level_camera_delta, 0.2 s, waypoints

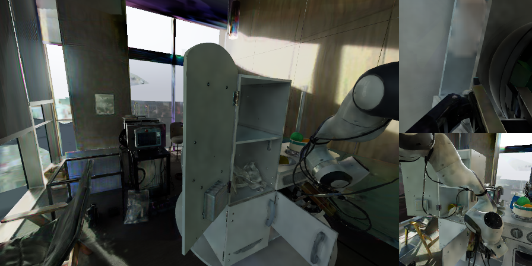R 492 516 693, -33 85 41, -53 -53 66, 32. Camera 759, 1 23 97, 100 -3 0

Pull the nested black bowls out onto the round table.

R504509500496499498496
